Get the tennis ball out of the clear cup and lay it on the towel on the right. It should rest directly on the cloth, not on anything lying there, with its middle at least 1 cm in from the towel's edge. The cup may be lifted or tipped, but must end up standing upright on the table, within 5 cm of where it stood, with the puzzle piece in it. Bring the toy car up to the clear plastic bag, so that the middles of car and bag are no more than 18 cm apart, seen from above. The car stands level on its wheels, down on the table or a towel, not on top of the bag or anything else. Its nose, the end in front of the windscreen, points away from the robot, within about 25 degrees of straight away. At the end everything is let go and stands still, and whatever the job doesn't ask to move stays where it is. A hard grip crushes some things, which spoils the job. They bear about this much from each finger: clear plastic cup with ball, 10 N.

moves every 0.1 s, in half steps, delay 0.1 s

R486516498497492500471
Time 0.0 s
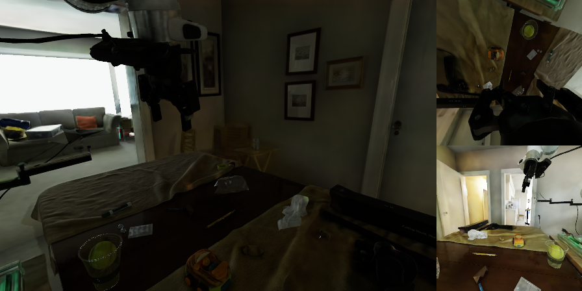C514 R474522370501596528418485555089e376447282

R472534496494482499471
R454554496493474498473
R442568494492470496483
R441570493494470495493
R438570492492468493500
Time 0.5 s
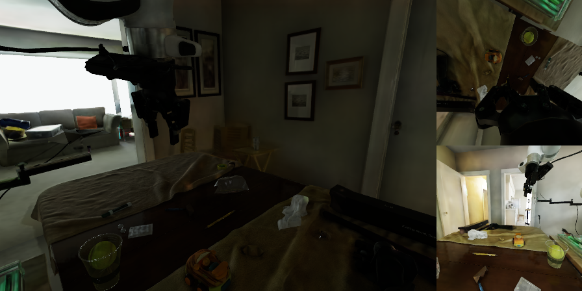C514 R468530370497597524413486546059e376447281

R437570491492468493500
R440570491494468492500
R440572491494466492500
R440574491494464492500
R440572491494464492500
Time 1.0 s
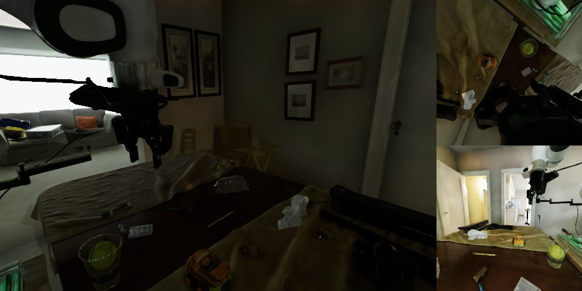C514 R455545369493598517405488528060e375448278

R441574493492462493500
R441574493492462493500
R449566494494464492500
R449568494492462493500
R449570494492460493500
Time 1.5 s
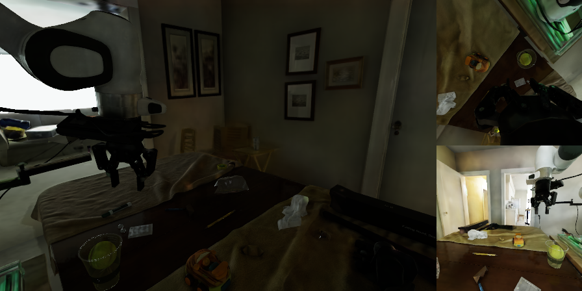C514 R443558367491599510401491507060e376448277

R461560495494466495500
R459564496492462493500
R459570496491458495500
R470556498491466495500
R470558498491462495500
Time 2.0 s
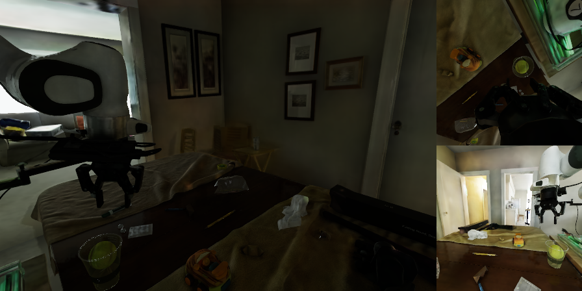C514 R435569366491600504401492488060e379447278

R473558498491460495500
R480548500492466496500
R480546500492468496500
R483542501492468496500
R486540501492470496500
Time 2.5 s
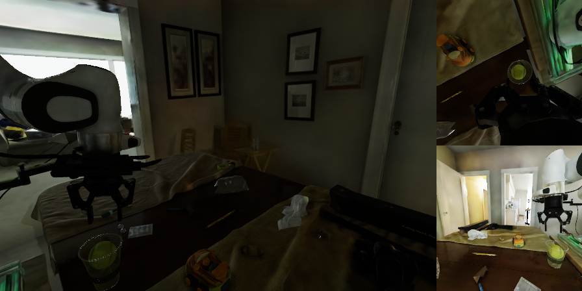C514 R429578366493600497406492467060e384445283

R488532501492474496500
R492528503495480496500
R495524504498484497500
R495522504498486497500
R494522502498488497500
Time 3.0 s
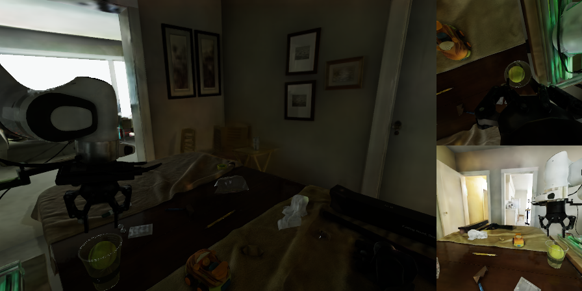C514 R426583365494600493410491457060e387443289

R494522502498488497500
R494520502498488497500
R497516502499490498500
R500510503499492498500
R502506503500494497500
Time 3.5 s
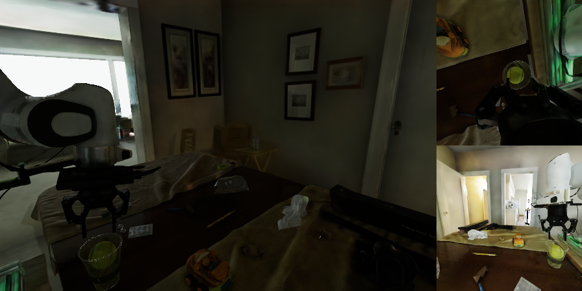C514 R425586365494599491412491454060e389442292

R504504505
R504502505
R504502505
R502502503
hold
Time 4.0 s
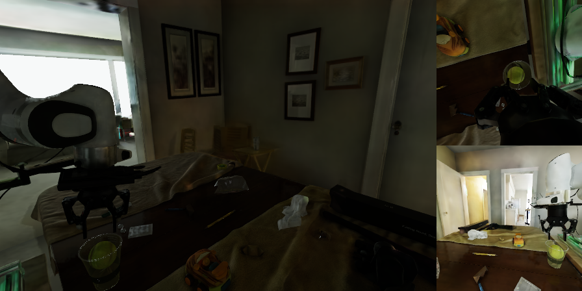C514 R425586366495600491412492452060e389442292

hold
hold
hold
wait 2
R499514493
R499528488
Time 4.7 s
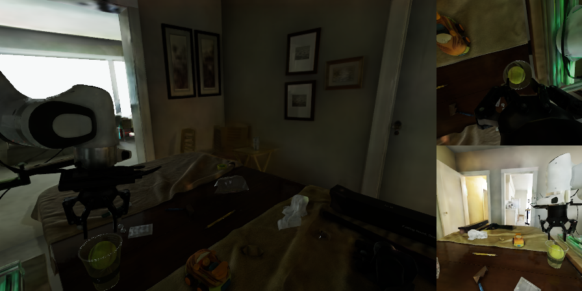C514 R425587366496600491413492452060e389442293

R499540488
R500546490
R504544495
R505544496
R504538499
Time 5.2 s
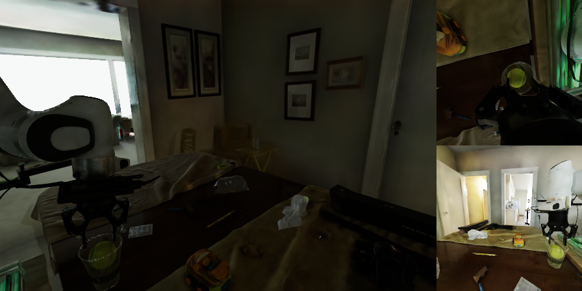C514 R424593365497600492413493451060e392441299

R503532498
R504526499
R504522499
R504514502
R504508502
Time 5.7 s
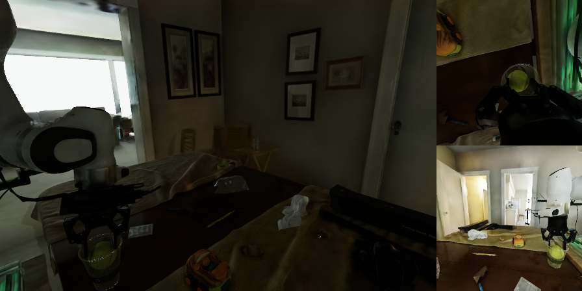C514 R424598364496600492414492450060e396441307

R504504502
R505502504
R507500502
R507500502
R505500504500502500460
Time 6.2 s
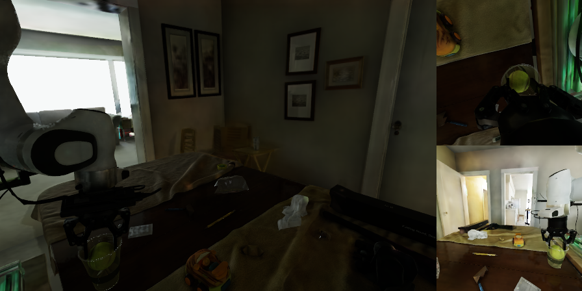C514 R425599364496600491413492451060e397441308

R502500503500502500460
R501500502500500500460
R500500500500500500460
R500500500500500500460
hold
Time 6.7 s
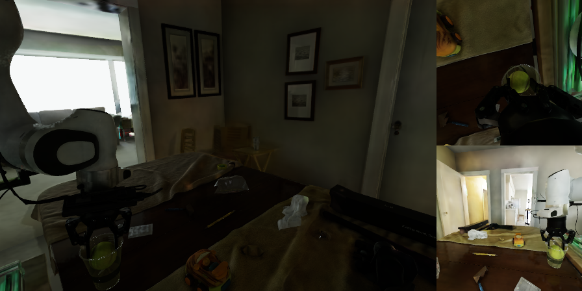C514 R425599364496600492413492451057e398441308

hold
hold
hold
R500486497
R502472493
R502452493
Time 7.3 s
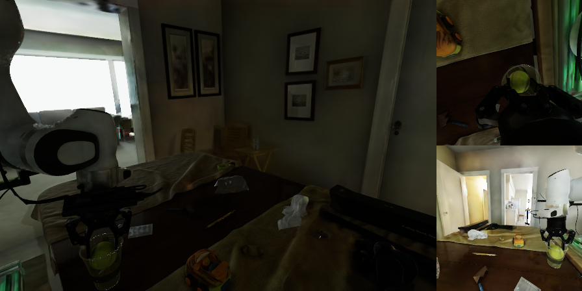C514 R425599364496600491413492451057e398441307

R499434493e462506395
R498406494e442516357
R495386494
R494386492
R494394489
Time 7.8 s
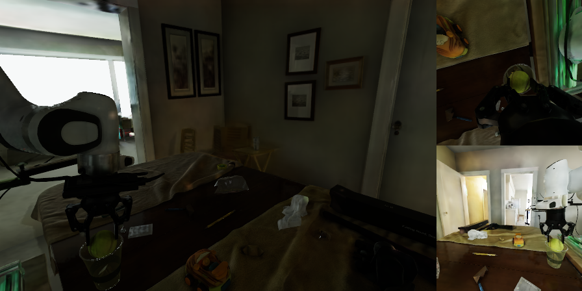C514 R427586365495599490413491451057e393442293

R493426488
R493456488
R493478488
R493492488
R492496486
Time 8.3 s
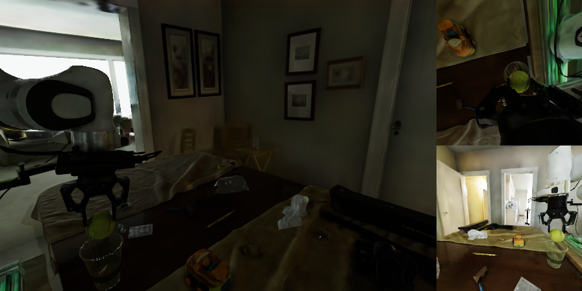C514 R427577365496600492413493451057e388446279

R492498486
R493496488
R492496493
R493496498
R496498501
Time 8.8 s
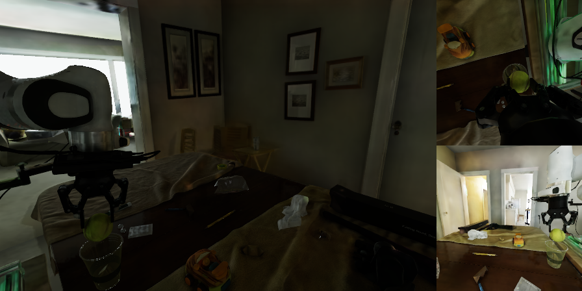C514 R426577363497600491413493452057e386446278

hold
hold
hold
hold
R524500489501496502490
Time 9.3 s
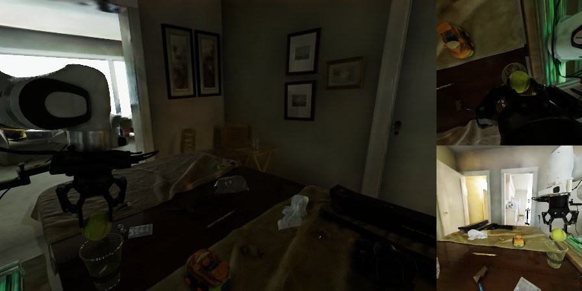C514 R426577363496600492413493452057e386447277

R550498476503492500490
R574498465504492499490
R592500459505492496490
R601500457504490495490
R579500471504492495490
